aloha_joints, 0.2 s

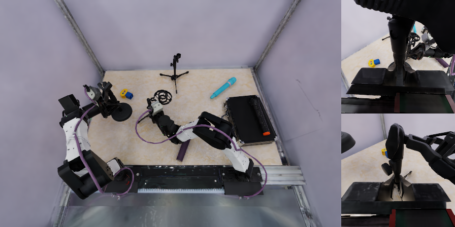R joints 62 128 66 61 29 -2, 346 160 96, 84 54 -4, 54 -84 3, 14. L joints 33 68 52 -31 79 46, 296 305 245, 64 -76 -16, -76 -65 2, 17. Camera -109 18 862, 49 4 -87, 1 -100 -4
[0.573, 1.180, 0.905, -0.547, 1.380, 0.801, 0.18, 1.077, 2.241, 1.153, 1.060, 0.510, -0.032, 0.15]

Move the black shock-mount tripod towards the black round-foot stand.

[0.573, 1.180, 0.905, -0.547, 1.380, 0.801, 0.00, 1.080, 2.269, 1.153, 1.098, 0.504, -0.030, 0.00]
